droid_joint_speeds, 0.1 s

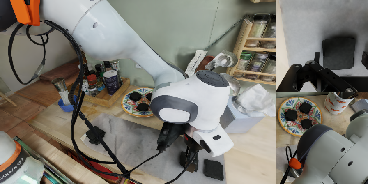R joints -35 35 -24 -107 23 139 10, 336 -540 22, 0 0 -100, 100 9 0, 76. Camera 34 -536 524, 68 44 -58, 49 -87 -7

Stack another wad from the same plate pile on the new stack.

[0.09, -0.18, -0.05, -0.08, -0.10, -0.08, 0.04, 0.15]
